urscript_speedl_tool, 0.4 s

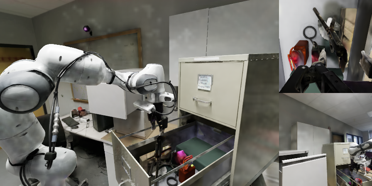R 78 362 653, 3 100 2, -51 0 86, 65. Camera 764, -1 23 97, 100 5 0

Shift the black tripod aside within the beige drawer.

speedl(in_tool([-0.003, 0.003, 0.107, 0.01, 0.02, 0.02]), a=5)
rq_move(93)
